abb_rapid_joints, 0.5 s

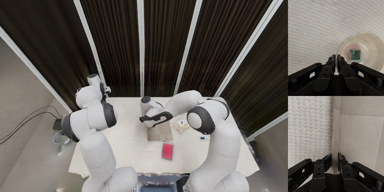R joints 0 34 34 -119 -33 143 9, 479 70 40, 0 -2 -100, 4 -100 2, 11. L joints 15 25 3 -104 -3 121 41, 580 432 147, -13 -6 -99, -91 -39 15, 4. Camera -63 73 1067, 64 2 -77, -1 -100 -3
T_ROB_R: MoveAbsJ [-0.4,34.2,33.8,-118.8,-33.1,142.9,9.3], vmax, fine, tool0;
T_ROB_R: g_MoveTo 11.1;
T_ROB_L: MoveAbsJ [15.1,25.3,3.2,-104.3,-2.8,121.3,41.1], vmax, fine, tool0;
T_ROB_L: g_MoveTo 4.3;

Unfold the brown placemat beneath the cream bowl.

T_ROB_R: MoveAbsJ [-1.7,33.8,34.7,-120.5,-32.9,144.5,8.3], vmax, fine, tool0;
T_ROB_R: g_MoveTo 0.0;
T_ROB_L: g_MoveTo 0.2;
